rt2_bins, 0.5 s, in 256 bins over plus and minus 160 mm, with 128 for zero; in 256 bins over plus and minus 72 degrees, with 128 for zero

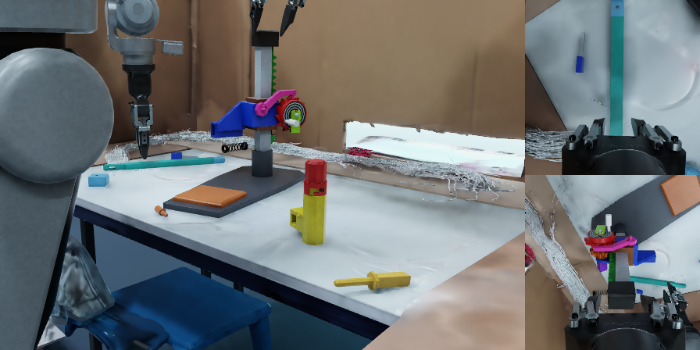R 511 39 291, 14 47 -87, -95 30 1, 60. L 406 309 36, 0 0 -100, -47 -88 0, 40. Camera -270 -672 272, 71 66 -24, 68 -73 1

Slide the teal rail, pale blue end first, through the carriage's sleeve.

0 129 130 123 128 128 128 203 128 128 113 128 128 128 255
